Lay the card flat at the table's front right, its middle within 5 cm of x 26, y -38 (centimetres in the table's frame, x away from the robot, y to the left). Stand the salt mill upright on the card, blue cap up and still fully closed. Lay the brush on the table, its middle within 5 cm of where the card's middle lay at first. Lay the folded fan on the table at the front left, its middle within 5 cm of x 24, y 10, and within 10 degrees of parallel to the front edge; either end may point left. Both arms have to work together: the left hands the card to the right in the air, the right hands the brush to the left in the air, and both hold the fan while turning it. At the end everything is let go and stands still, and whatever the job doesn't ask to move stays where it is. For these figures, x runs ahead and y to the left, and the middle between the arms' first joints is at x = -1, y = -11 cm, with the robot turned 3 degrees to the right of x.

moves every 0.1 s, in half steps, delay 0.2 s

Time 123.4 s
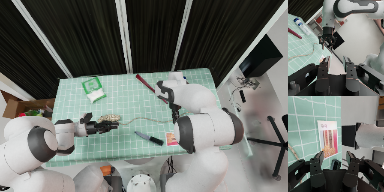C566 R544772318504571430500430429056e549643277 L459747313600499509505423436030e404639259

R441484438553526477500
R444494440555526478500
R445510443555526478500
R446520444554526480500
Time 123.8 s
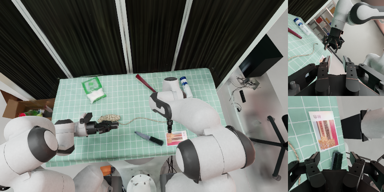C566 R535768312505585447485448416067e547634258 L459747313600499509505423436030e404639259

R448526448552526483500
R457524454546522484500
R463520462541520487500
R477512477530514492500
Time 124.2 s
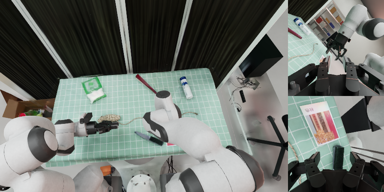C566 R526771305509594468471471409067e546630242 L459747313600499509505423436030e404639259

R482510484526512491500
R484508491525510493500
R483510493522510493500
R484510491522508493500
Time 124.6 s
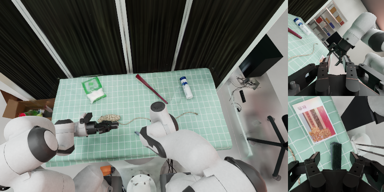C566 R522773300512597479464484408067e546630234 L459747313600499509505423436030e404639259

R484508491520506492500
R486508492520506492500
R486506492520506492500
R491504496519504494500
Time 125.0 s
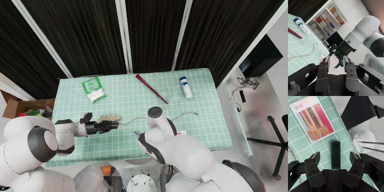C566 R520775299513598484460491409067e545630231 L459747313600499509505423436030e404639259

R496502499515502496500
R498500503512500497500
R499500504510500497500
R498500506510500497500
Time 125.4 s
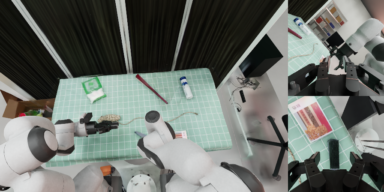C566 R518775297514598488458495410067e545630230 L459747313600499509505423436030e404639259

R499500504510498497500
R499500502508498499500
hold
hold
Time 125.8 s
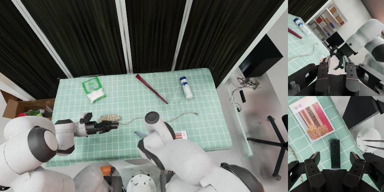C566 R518775298515598491458498409067e545630229 L459747313600499509505423436030e404639259

hold
R498524503501498498500
R495546504500494500500
R493548503
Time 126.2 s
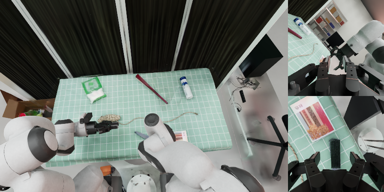C566 R518775298516599493458500409067e545630228 L458747313600499509505423436030e404639259

R494558501494498501500
R495558504493500500500
R497556505493500500500
R495548507494500501500
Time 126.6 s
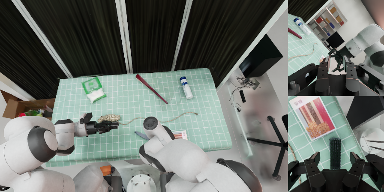C566 R518780298517599496461503408067e544630233 L459747313600499509505423436030e404639259

R494542508493502503500
R493536510493502503500
R493534510493502503500
R493532510494502501500
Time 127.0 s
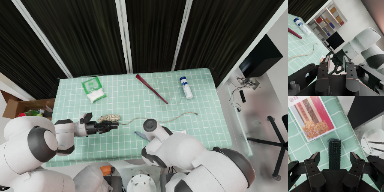C566 R518785297517598496462503407067e542630241 L459747313600499509505423436030e404639259

R493534510494504501500
R493534510494504501500
R495528511493504503500
R495524511493502503500
